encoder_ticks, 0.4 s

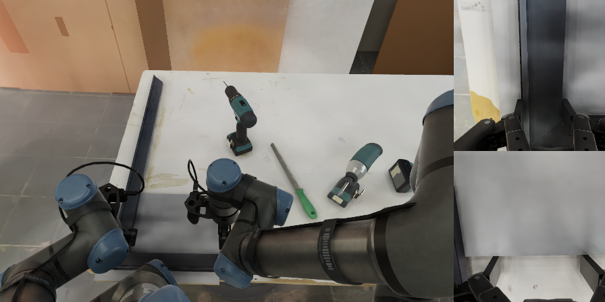R joints -25 -104 -130 -36 90 -25, 304 29 2, -1 0 -100, 100 -2 -1, 87. L joints -54 -65 -158 -47 90 36, 245 322 27, 0 -1 -100, 0 -100 1, 45. Camera -49 21 867, 60 1 -80, 1 -100 0
1761,862,571,1635,3076,1763,87,1436,1304,255,1514,3072,2455,45

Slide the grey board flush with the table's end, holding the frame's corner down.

1777,839,605,1624,3076,1780,87,1497,1290,259,1523,3072,2515,4
